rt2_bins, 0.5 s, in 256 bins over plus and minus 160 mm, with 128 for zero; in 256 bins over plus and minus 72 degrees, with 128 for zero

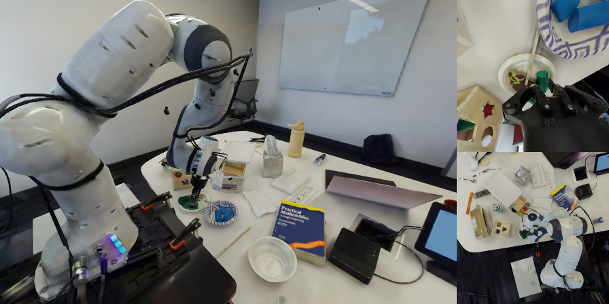R 343 127 30, -24 17 -96, -74 -67 7, 29. Camera 0 -485 631, 62 65 -44, 72 -70 -2

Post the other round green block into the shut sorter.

0 129 123 162 128 127 122 255
